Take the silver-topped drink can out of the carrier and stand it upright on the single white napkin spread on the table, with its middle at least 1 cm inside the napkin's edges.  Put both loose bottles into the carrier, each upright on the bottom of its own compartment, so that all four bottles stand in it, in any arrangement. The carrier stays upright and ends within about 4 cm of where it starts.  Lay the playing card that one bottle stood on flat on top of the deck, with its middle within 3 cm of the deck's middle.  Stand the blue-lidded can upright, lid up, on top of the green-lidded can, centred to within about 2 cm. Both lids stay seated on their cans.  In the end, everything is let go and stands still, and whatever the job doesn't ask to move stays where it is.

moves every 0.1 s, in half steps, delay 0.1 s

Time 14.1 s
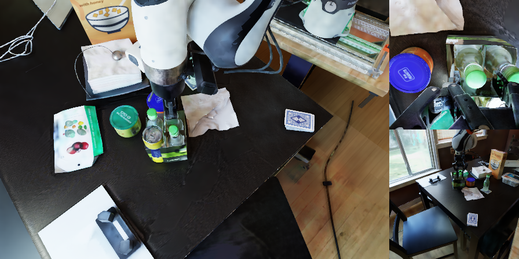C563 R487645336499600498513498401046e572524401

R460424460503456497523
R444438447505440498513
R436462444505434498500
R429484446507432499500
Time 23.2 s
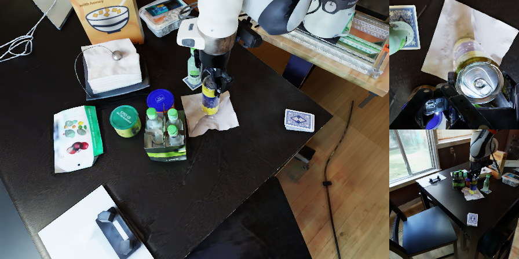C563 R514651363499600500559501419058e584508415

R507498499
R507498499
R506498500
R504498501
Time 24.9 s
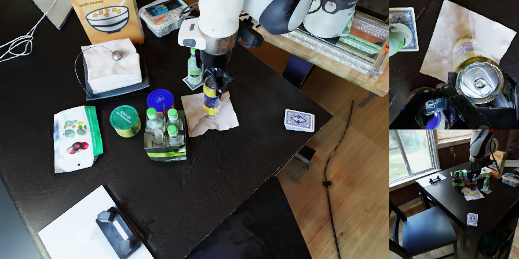C563 R515651363500600500559500419058e584507416

R496516499500500500522
R495516496499500502522
R493494495499500502522
R491472494499500502516
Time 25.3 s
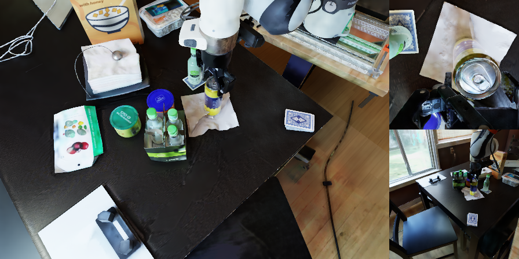C563 R516652363501600500559500419069e585507416

R490436503499500502507
R491408511
R478402556501512498470
R464406593501524498470
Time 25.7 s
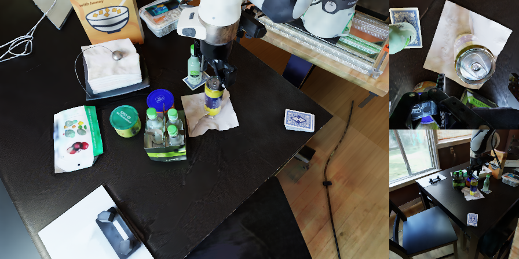C563 R514642364500600500558500419079e589504420

R453424632501530498472
R449442652501534498482
R456464646501532498492
R462476631501532498500
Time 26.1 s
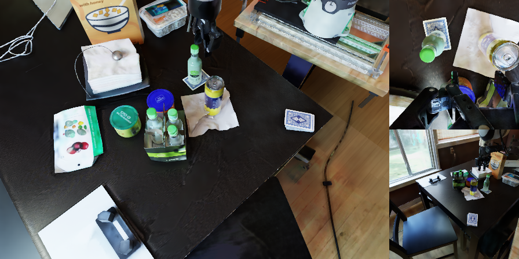C563 R506627385500600500544500410049e596499429

R476512587501522498500
R487544549501512498500
R497560518
R495564502
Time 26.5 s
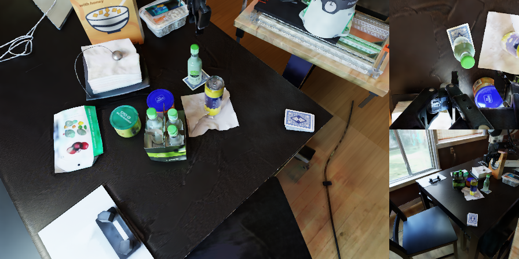C563 R504626396501600500535499406049e598498433

R488554497
R484542498
R483530495
R483524495
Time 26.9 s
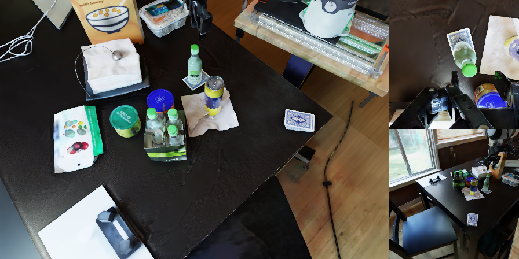C563 R505631397502600500535499406049e596499432

R483522495
R483522495
R486522497
R490518498
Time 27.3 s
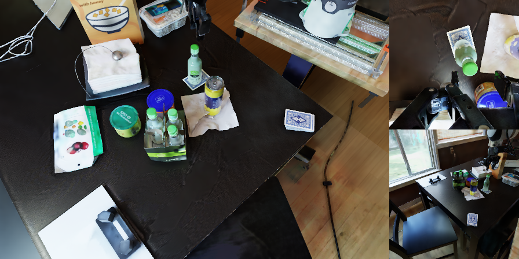C563 R504632397501600500535499406049e595499431

R492510499
R494502498
R494496498
R496492499
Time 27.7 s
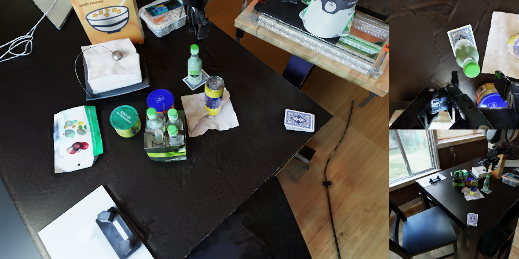C563 R503634396501600500535500406049e593500430

R498494499
hold
hold
hold
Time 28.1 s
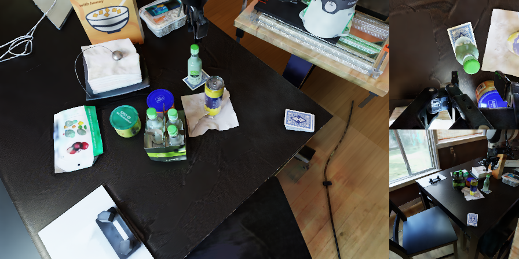C563 R502634396500600500535500406049e593500430

R504500501
hold
R504500501
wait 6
R500520500
R500540500
R498564499
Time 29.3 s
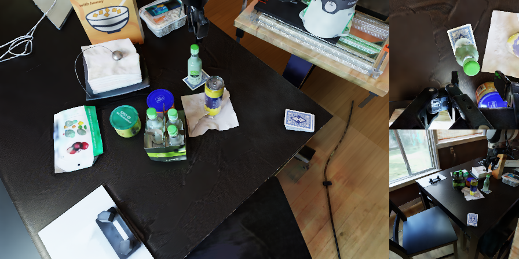C563 R503634396501600500535500406049e592500430

R496582499
R494578498
R495568496
R495544496
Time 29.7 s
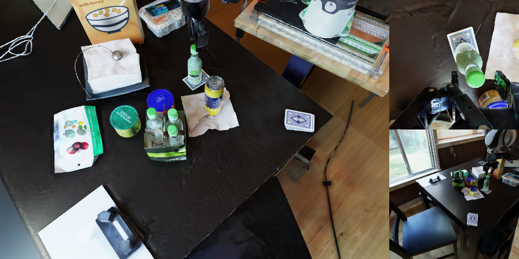C563 R503644397503600501534500406049e587503427

R494524493
R492510493498498506500
R493504491498498506500
R493504491498498506500
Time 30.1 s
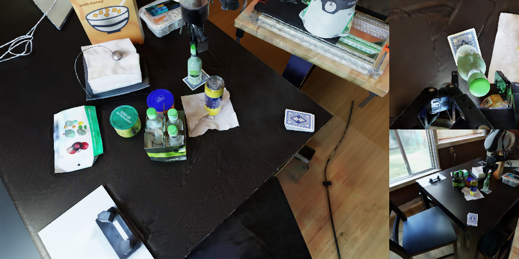C563 R503647397503600501534500406049e585504426

R495504491498498506500
R496504494
R501506498
R502504501
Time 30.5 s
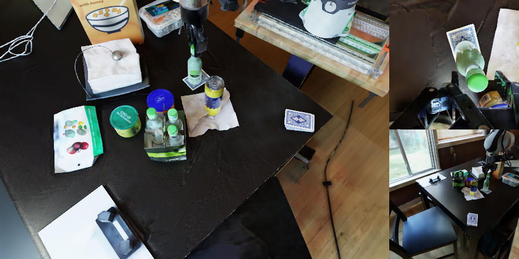C563 R502647396501600500535500406049e584504426

R504504501
R503502503
hold
hold
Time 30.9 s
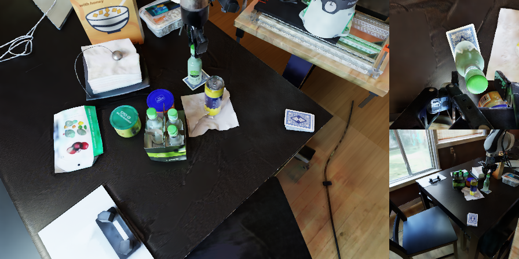C563 R502648396501600500535500406049e584504425

hold
hold
hold
hold
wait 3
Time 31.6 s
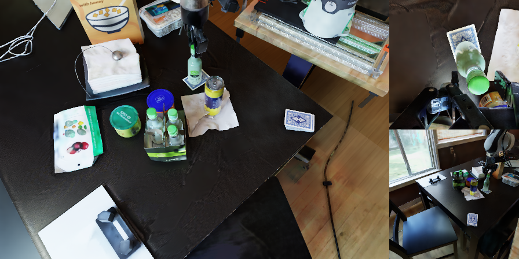C563 R502648396501600500535500406049e584504426

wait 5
R500498500500500500460
R500498500500500500460
R500498500500500500460
R500498500500500500463
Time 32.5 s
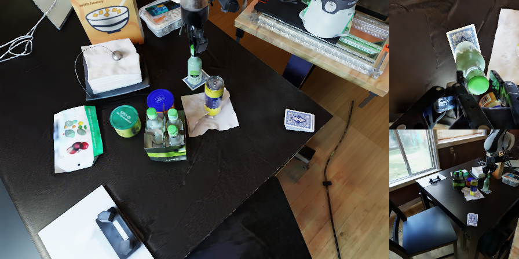C563 R502648396501600500535500406032e584504426

R502476501500500500473
R502454501500500500475
R502410501500500500475
R506372502501500498475
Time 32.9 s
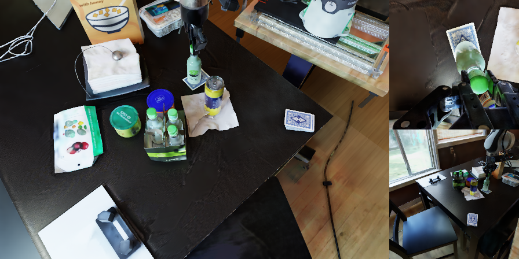C563 R502645396500600499535499406025e587503427

R504336500
R499312497
R489308478
R480312458
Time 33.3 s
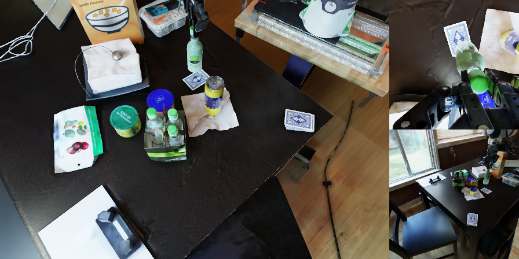C563 R502625394501600497536497407025e597499432

R465348417506512500490
R451382381507520499490
R439432352510524497490
R426470336510524496490
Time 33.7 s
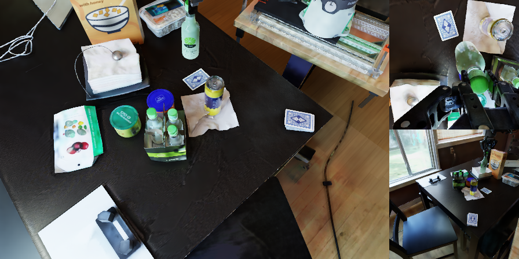C563 R499600382499600496533496406025e602497434

R414498327510524496490
R407510324510524496490
R405512324510524496490
R403510323510524496490
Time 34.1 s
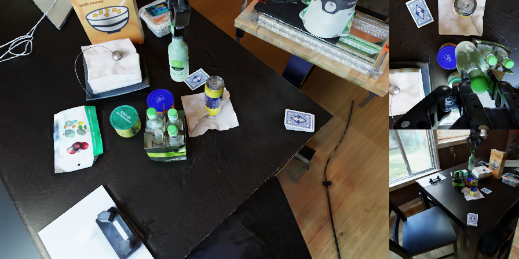C563 R492597358499600496524496403025e591503423

R407506329510524497490
R409506336509526499490
R421518365509520499490
R432530391509516499490
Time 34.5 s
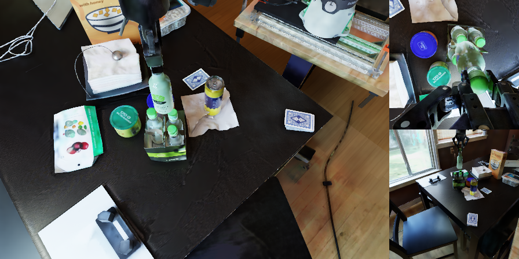C563 R482598334501600496515496401025e577515410

R449540430508512501490
R463542459508510501490
R476528479508508501490
R485512490508506501490
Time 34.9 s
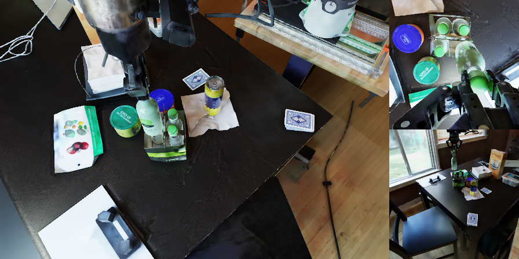C563 R476604323502600496511496401025e569526402

R490500494508506501490
R493496495507506503490
R493498497507506503490
R494500498508506501490
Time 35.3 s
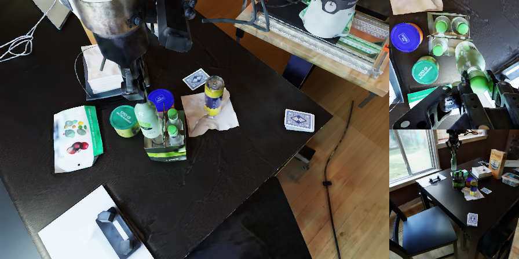C563 R475604323502600497511496401025e568528400

R493500495507504503490
R491498494506502502490
R491498494
R493496497
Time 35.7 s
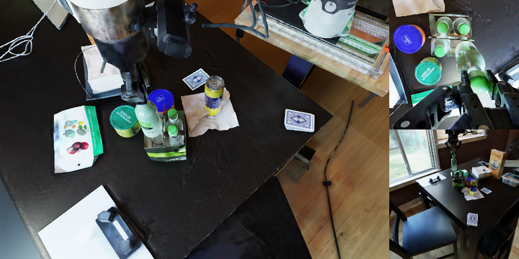C563 R475605322502600499509499400025e567529399

R495496502
R497498503
hold
hold
